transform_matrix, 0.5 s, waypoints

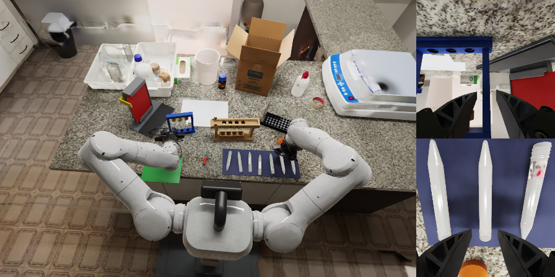R 441 -340 32, 7 0 -100, -6 100 0, 36. L 502 279 103, 88 22 -42, -24 97 0, 37. Camera -166 30 1079, 54 3 -84, 8 -100 1
right matrix: -0.995 -0.059 0.074 0.441 -0.059 0.998 0.004 -0.340 -0.074 -0.001 -0.997 0.032; gripper: 0.036
left matrix: -0.405 -0.239 0.882 0.502 -0.101 0.971 0.217 0.279 -0.908 -0.001 -0.418 0.103; gripper: 0.037

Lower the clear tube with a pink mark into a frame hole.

right matrix: -0.996 -0.060 0.072 0.442 -0.060 0.998 0.007 -0.339 -0.073 0.003 -0.997 0.018; gripper: 0.030
left matrix: -0.406 -0.240 0.882 0.502 -0.102 0.971 0.217 0.279 -0.908 -0.002 -0.418 0.103; gripper: 0.036
